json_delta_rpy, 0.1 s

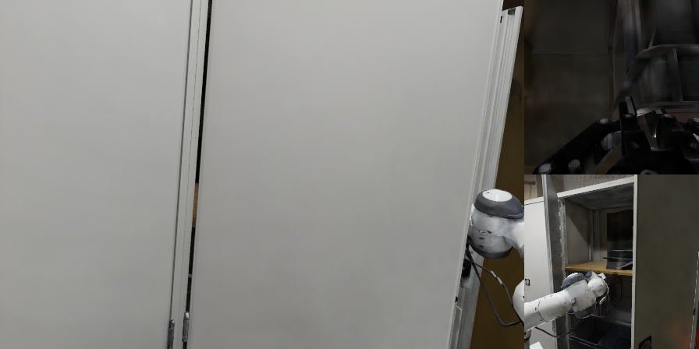R 753 233 295, 75 34 -56, -40 91 1, 16. Camera -147 963 652, 81 -58 -9, -57 -81 9

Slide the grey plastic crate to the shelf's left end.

{"arm": {"position": {"x": 0.7, "y": 2.5, "z": -0.3}, "grip": 0.00}}
